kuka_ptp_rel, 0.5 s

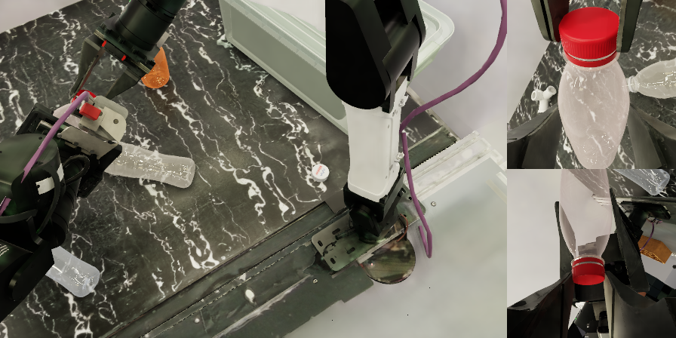R joints 24 104 95 -57 -48 78, 303 -8 239, -4 78 -62, -70 -47 -54, 30. L joints -53 74 42 11 -26 35, 304 60 181, 86 -40 -32, -51 -55 -66, 60. Camera -116 -3 705, 40 -25 -88, -53 -85 0

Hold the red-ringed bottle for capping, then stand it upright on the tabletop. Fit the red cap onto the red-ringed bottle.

R: PTP_REL {A1 0.06, A2 -0.23, A3 -0.38, A4 0.31, A5 -0.24, A6 0.47}
R: GRIP(24.8)
L: PTP_REL {A1 -0.03, A2 0.35, A3 0.27, A4 0.07, A5 -0.80, A6 -0.28}
L: GRIP(54.7)
